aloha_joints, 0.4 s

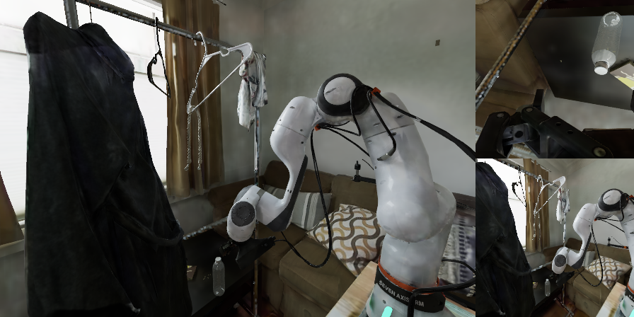R joints -3 25 32 -136 -96 135 112, 500 181 355, 55 -34 -76, 13 94 -32, 89. Camera -88 610 867, 79 -59 -18, -60 -80 -1
[-0.047, 0.437, 0.557, -2.370, -1.684, 2.349, 1.963, 1.00]

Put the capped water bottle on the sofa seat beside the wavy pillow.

[0.037, 0.915, 0.418, -2.070, -2.276, 2.249, 2.570, 1.00]
